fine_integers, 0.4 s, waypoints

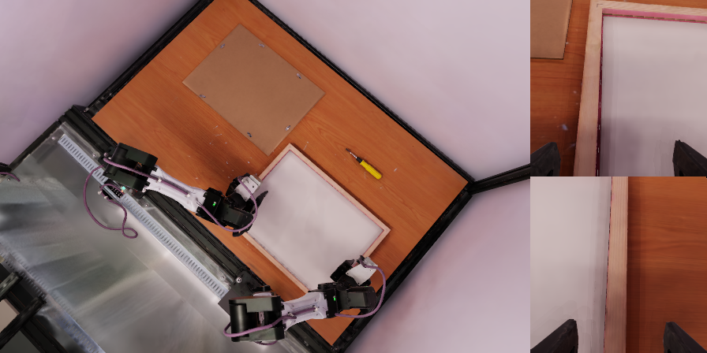R 277 -465 54, 67 -7 -73, -1 -100 9, 46. L 254 -61 60, 81 -8 -58, -2 -99 11, 61. Camera 110 -227 1357, 14 13 -98, 67 -74 0
27744,-46455,5434,28481,415,11056,4646,25441,-6141,5962,27004,493,13771,6124

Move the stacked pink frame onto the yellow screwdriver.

28263,-46853,6406,28047,474,11805,4722,25831,-5578,6067,27083,765,14493,6172
